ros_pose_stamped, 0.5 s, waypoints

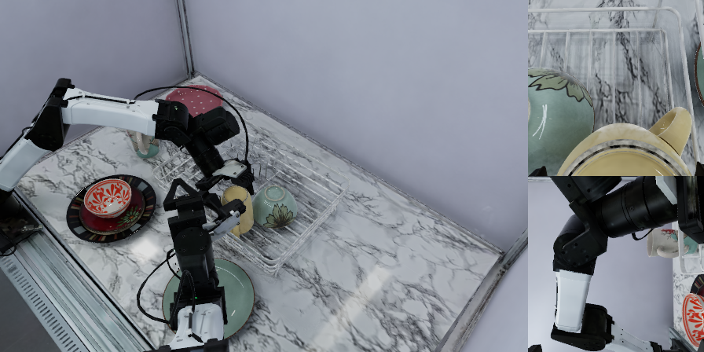R 238 -61 241, 49 87 2, 1 2 -100, 93. L 380 -57 107, 5 -65 -76, -100 -7 -1, 93. Camera -30 -529 865, 50 46 -73, 68 -73 0
right_pose: {position: {x: 0.2382, y: -0.0609, z: 0.2410}, orientation: {x: -0.677, y: 0.177, z: -0.182, w: 0.691}}
right_gripper: {position: 0.0930}
left_pose: {position: {x: 0.3796, y: -0.0572, z: 0.1069}, orientation: {x: 0.685, y: -0.639, z: 0.257, w: 0.235}}
left_gripper: {position: 0.0925}

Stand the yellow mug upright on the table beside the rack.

right_gripper: {position: 0.0887}
left_pose: {position: {x: 0.3794, y: -0.0576, z: 0.1051}, orientation: {x: 0.686, y: -0.639, z: 0.256, w: 0.236}}
left_gripper: {position: 0.0887}
